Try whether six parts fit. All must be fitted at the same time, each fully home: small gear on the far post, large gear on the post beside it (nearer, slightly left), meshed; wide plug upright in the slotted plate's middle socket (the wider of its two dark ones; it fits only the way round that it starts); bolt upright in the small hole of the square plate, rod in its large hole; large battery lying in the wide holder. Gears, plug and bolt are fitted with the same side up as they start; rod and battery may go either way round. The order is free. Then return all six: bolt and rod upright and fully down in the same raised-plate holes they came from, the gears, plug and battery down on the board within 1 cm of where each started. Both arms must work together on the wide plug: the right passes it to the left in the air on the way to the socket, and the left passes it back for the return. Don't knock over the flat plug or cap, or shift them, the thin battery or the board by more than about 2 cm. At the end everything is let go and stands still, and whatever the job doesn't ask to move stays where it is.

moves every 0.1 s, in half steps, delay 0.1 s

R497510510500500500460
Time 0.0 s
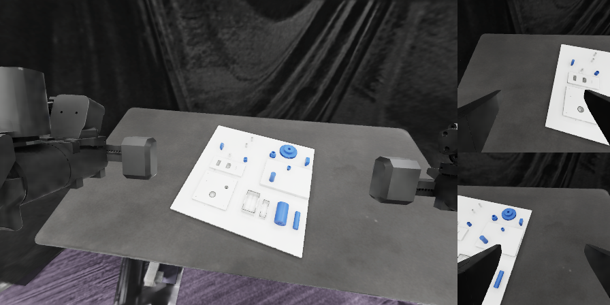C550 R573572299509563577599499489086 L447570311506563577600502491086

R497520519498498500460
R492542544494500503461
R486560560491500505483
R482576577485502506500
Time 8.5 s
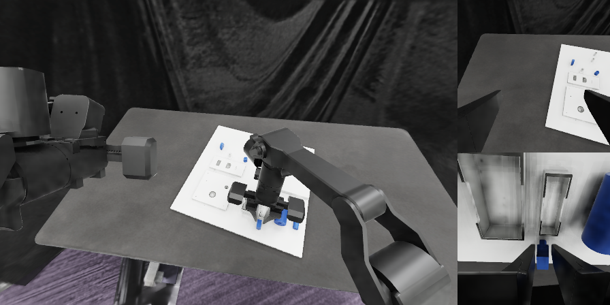C550 R517633299492596474596500470010 L448570311506563577599502490072

R500500500500500500491 L557536490502518502460
R500500502500500500492 L583548485505526503481
R500490500500500500492 L602562482509532507500
R500480500 L606564479511532507500
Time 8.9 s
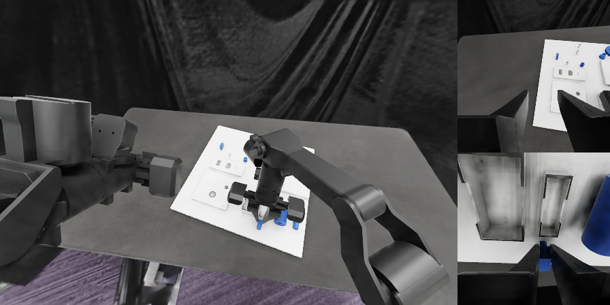C550 R517633299492596473596500471009 L460578309516562577597504476032

R500466512508508501492 L608566479513530506500
R499458522514514502492 L610564477513530506500
R501444538523526505492 L610564479515528506500
R501432552529534508492 L608564481515526504500
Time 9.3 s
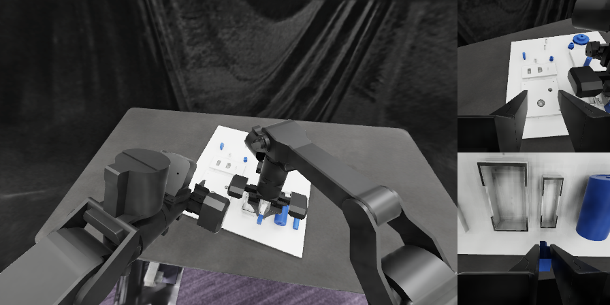C550 R517624302489598482593504463009 L485593304532555577588513455031

R499438553530536510492 L607564485514522502500
R498448545525530509492 L606564490514518502500
R500468528517520506492 L590558496512512500500
R500478518511512505492 L573550504510508501500
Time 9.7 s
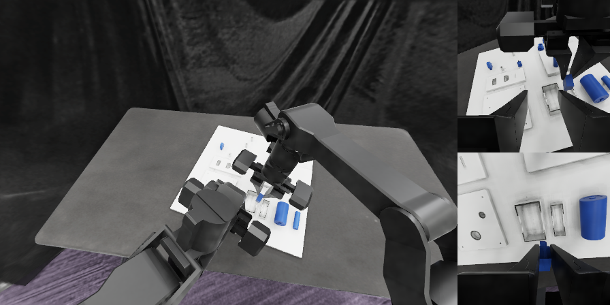C550 R517614312482598502582516446009 L506605302541548577581519445031

R501492508504504501492 L546532512506504499500
R501498504 L528520512
L512506511
L505502503
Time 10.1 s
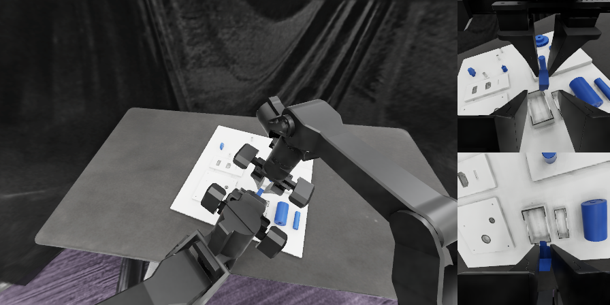C550 R517613313482598505581518445009 L512610304543547578580520444031

hold
hold
L501504506
L504506512
L511510519500502500494
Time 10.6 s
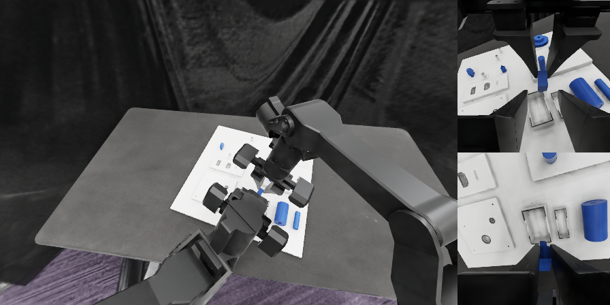C550 R517613313482598505581518445009 L513611305542547578580520444031

L513512524500504498494
L513510520500504498491
L510506513
L505502505500500500476
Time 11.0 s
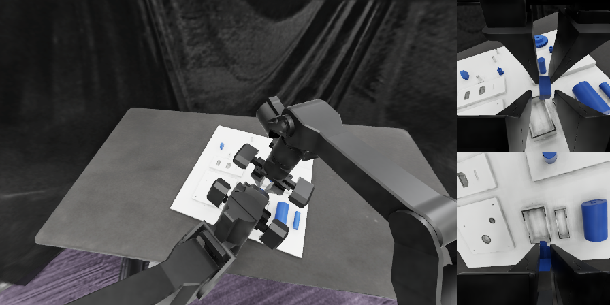C550 R517613313482598505581518445008 L515613309545547576579519442015

L501500504500500500485
L500500502500500500490
L500500500500500500491
L500500500500500500491
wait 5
R500500498500502500518
R502500498500500500518
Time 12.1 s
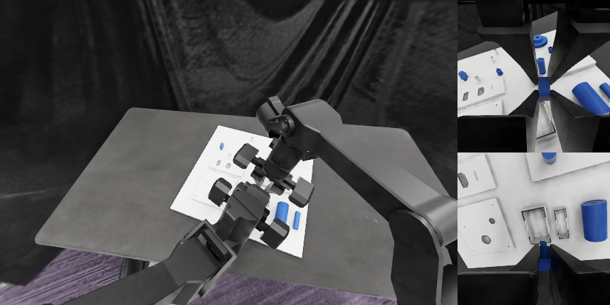C550 R517613313482598505581518445009 L515614309544547576579519442009

R502500498500500500517
R502500498
R504492501 L495498495
R509486507 L490496487
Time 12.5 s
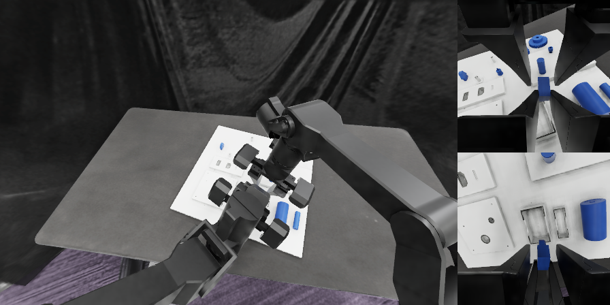C550 R517613313482598505581518445027 L515614309545547576579519442009

R516474510 L485494476
R518468512 L482492468
R522460515 L477498497494494501491
R525458517 L474508528488490504491
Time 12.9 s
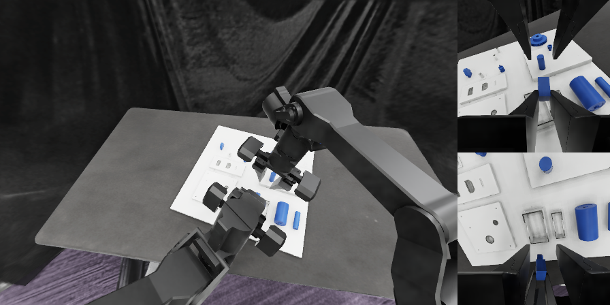C550 R520607315482598505581518444027 L512612305544547576579519442009

R538468515510496499517 L467518565482484502491
R552480509520492499517 L463526584478482503491
R580490507535488493507 L461528598474480500491
R598488509545484490500 L462532602472480500491
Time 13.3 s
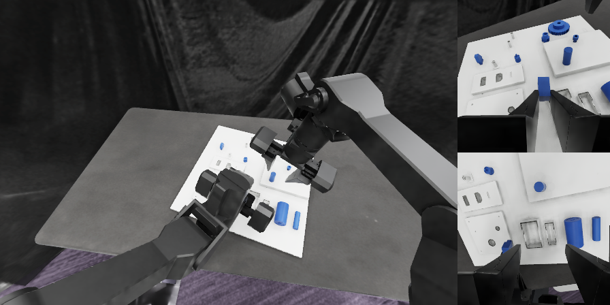C550 R528602317481597513583523450044 L505616318534558574585514450009

R608488509548482483500 L461534600473480498491
R610488509548484479500 L465536598475480497491
R610488507547486473500 L471534581479484497491
R612490505546488469500 L477530566481488497491
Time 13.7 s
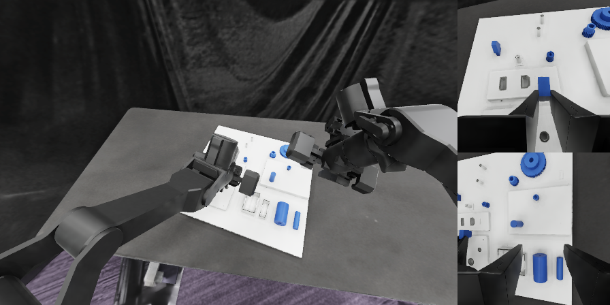C550 R550600319489590543591527468042 L497623338525570567592505461009

R610488505544490466500 L487524540490494497491
R609488503541492462500 L493520521494498499491
R595490503533496463500 L499512506
R581494503526498466500
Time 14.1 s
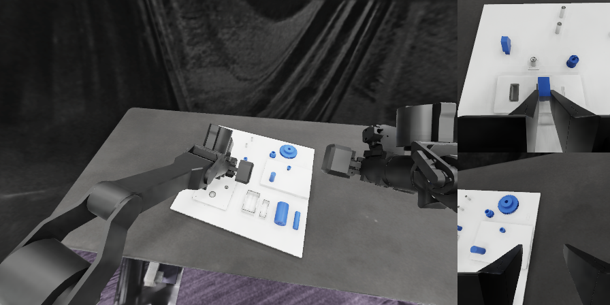C550 R574598320506572569598509482042 L494629345523575562593501465009

R553494501517500477500
R534496499512500486500
R514498500505500493500
R504500499
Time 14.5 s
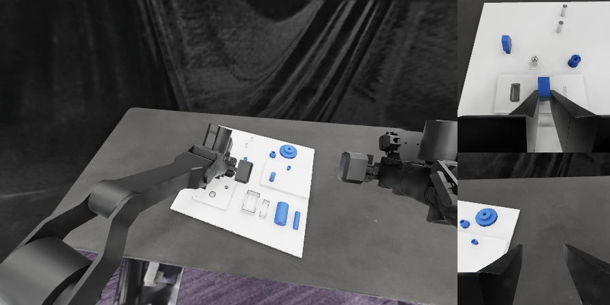C550 R582598321514564575599499483042 L494629345523575562593501465009

hold
hold
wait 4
L504498501
L505500503502500500491
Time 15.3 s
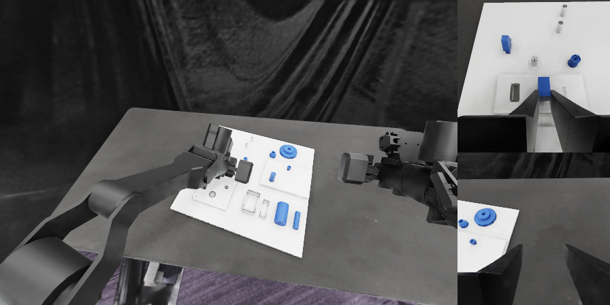C550 R581598321514565575599499483042 L494629345523575562593501464009

L505500503
L500506502
L498508500
L500508500
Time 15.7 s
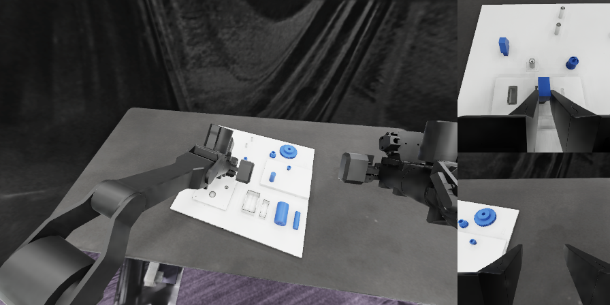C550 R582598321514565575599499483042 L495629345523574563593501464009

L498506500
L496504501
L496504503504500499491
L498504502506500497491
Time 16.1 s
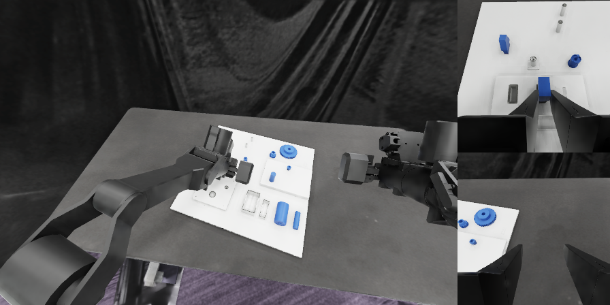C550 R582598321514565575599499483042 L495630346523574563593501464009

L500504502513498494491
L500506498517500494491
L499508496515500494491
L500508498512500496491
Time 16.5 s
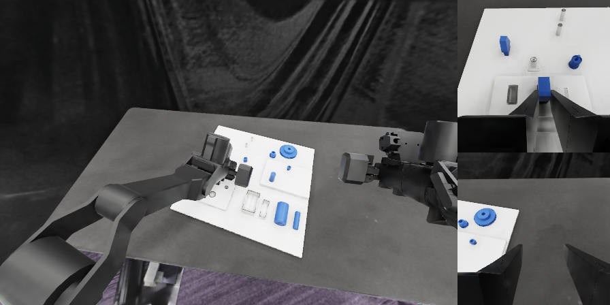C550 R582598321514565575599499483042 L495631346526567569593501464009

L502506500506500497491
L500508500
L500504500
hold
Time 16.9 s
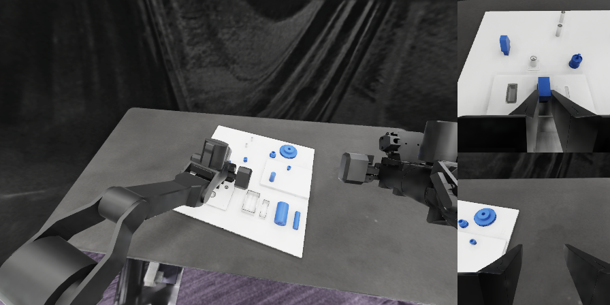C550 R582598321514565575599499483042 L495633345527564572593501464009

hold
hold
R489508512500496500510 L500500500500500500517
R481516523500494500510 L502500498500500500517
R458534550500488502505 L500498498500500500516
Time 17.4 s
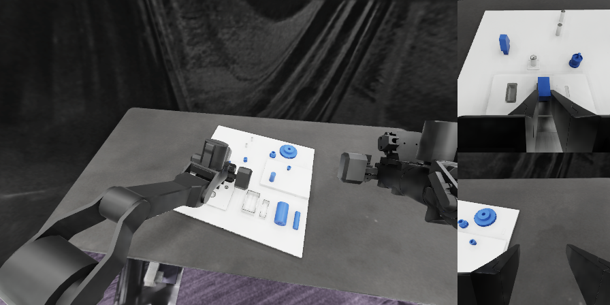C550 R581599322513565575599499484051 L495633345527564572593501464019

R439546571498484502500 L502496498
R425556587498480500500 L499486496
R420560592496480501500 L499480494
R418562594496482501500 L497466490
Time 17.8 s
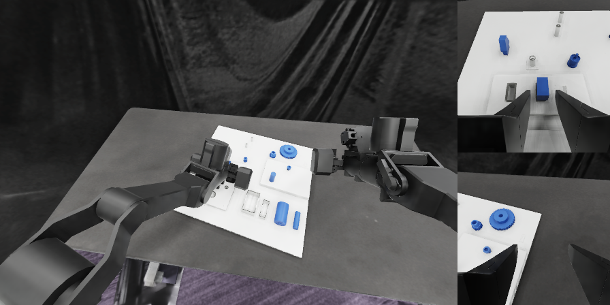C550 R566610338503566575600499497052 L495631345527564572593501464026

R420562594496484501500 L494460485
R434554582498488500500 L479458481500498500517
R447548570498490500500 L461462481500494500517
R470532547498494500500 L434454479500490502508
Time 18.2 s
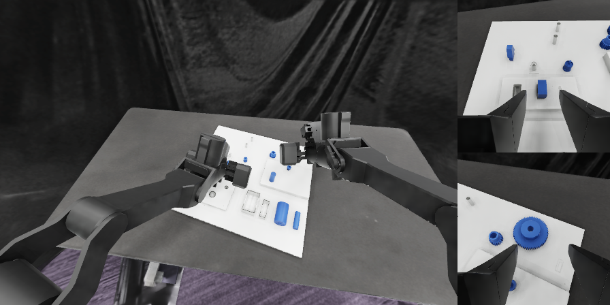C550 R553622354495568573600499507052 L491623341526564572594501466046

R482524529 L416444473498488500500
R494510513 L403438469498486500500
R497504505 L399438467498484500500
L399438467498482500500
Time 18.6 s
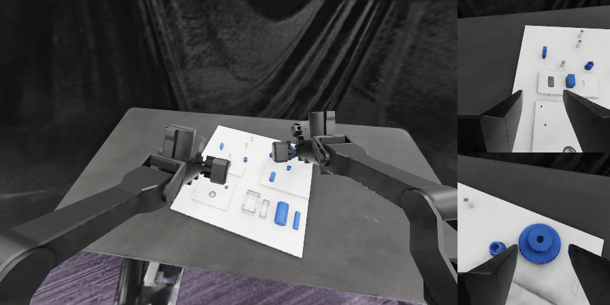C550 R551625358494569573600499508052 L472611336518565574597501475042

L399440467498482500500
L401440469500480500500
L403442469500480500500
L420450475500482500500
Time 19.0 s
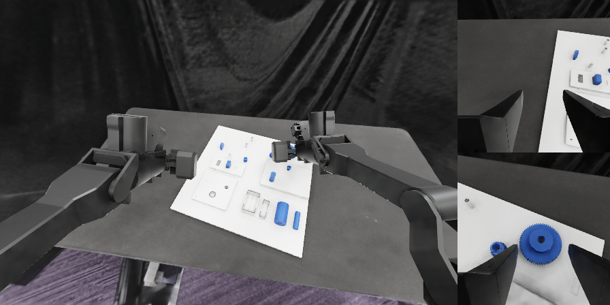C550 R550625358494568573600499508052 L455600330509565575599501487042

L433458479500486500500
L458472488498490500500
L473482492500494500500
L491490495
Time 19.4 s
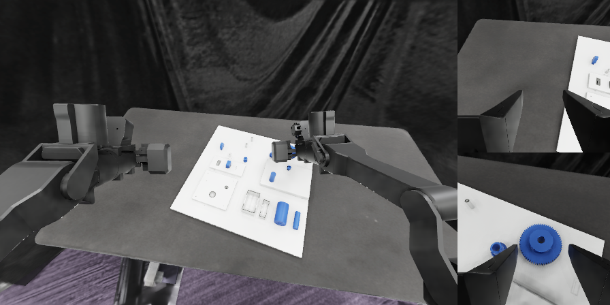C550 R550625358494568573600500508052 L443592327502566575600501496042

L496498499
hold
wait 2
R499504504
R499510508
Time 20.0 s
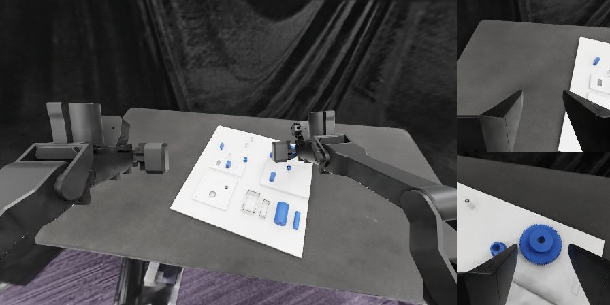C550 R550625358494568573600500508052 L442592326501565576600501497042

R496520517
R497528525
R497530525500500500494
R497528523500500500494
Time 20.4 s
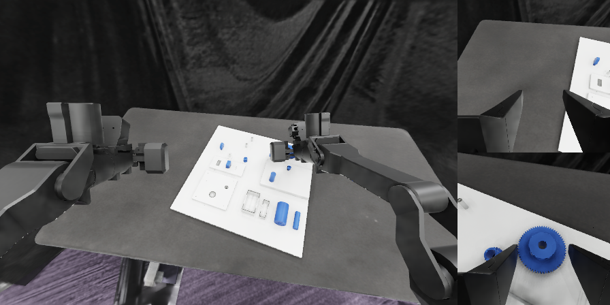C550 R550629361494569573600500508050 L442592326501565576600501497042

R496518517502500500493
R498512512
R499504506500500500460
R499500504500498500463
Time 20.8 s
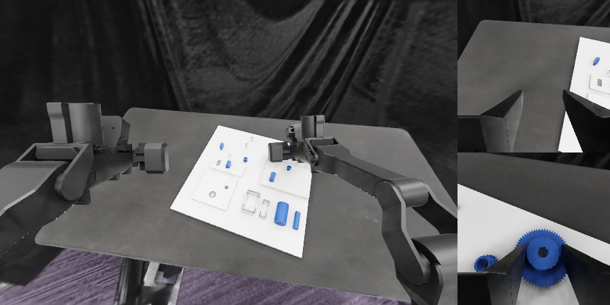C550 R550633364494568573600499508034 L442592326501565576600501497042

R500500500500498500471
R502500500500500500472
R500490500500500500472
R500480500500500500472
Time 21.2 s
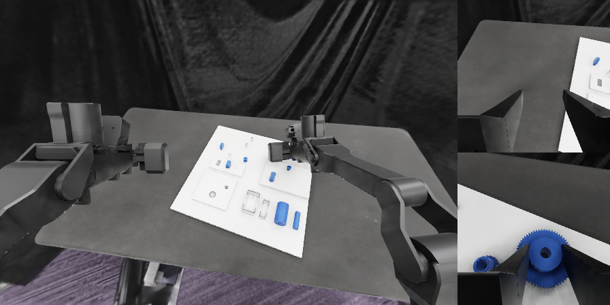C550 R550633365494568573600499509029 L442592326501565576600501497042

R486458502502498500490
R472444502504496499490
R428442508510488501490
R395450512514480502490
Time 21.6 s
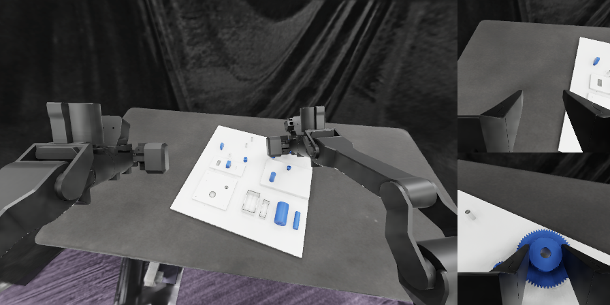C550 R544623365492566574599499512029 L442592326501565576600501497042

R371472516514478502490
R371488516514478502490
R391512513512482502490
R411524512510486503490
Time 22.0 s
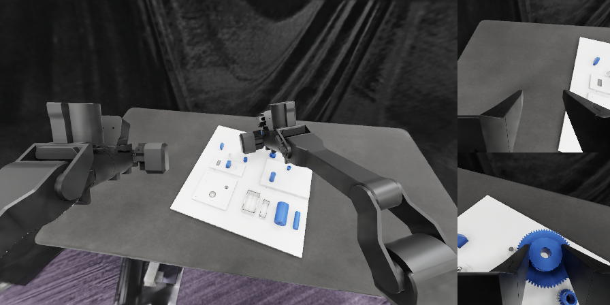C550 R521620368481559578597499525029 L442592326501565576600501497042

R451528509506492501490
R476526505
R494516503
R498506500
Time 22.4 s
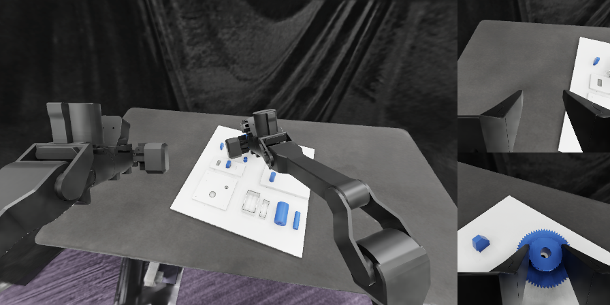C550 R512626369476556579595499530029 L442592326501565576600501497042

R502500500
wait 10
R498504500
R498508500
R500510500
R500512500
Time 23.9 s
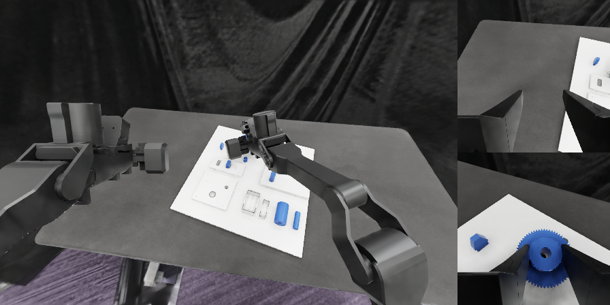C550 R512627369476556579595499530029 L442592326502565576600501497042

R498508502
R497508505496500499490
R499510506483500494490
R499510506473500492490
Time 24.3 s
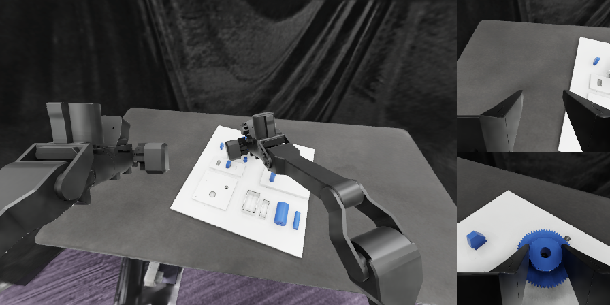C550 R512629370477560577595498530029 L442592326502565576600501497042

R501516504479500495490
R502520502490500497490
R500524500
R500518500
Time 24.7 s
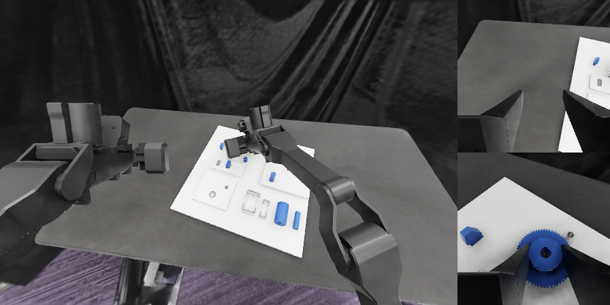C550 R512631370479568570595499530029 L442592326502565576600501497042

R500512500
R500508500
hold
hold
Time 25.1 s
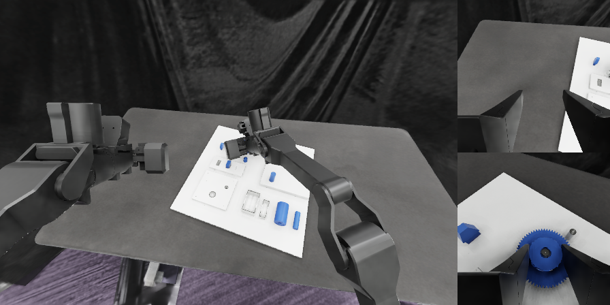C550 R512633370479568570595499530029 L442592326502565576600501497042

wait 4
R502498500500500500519
R502500500500500500519
R502498500500500500518
R502496500
R505474493 L515504504498504500493
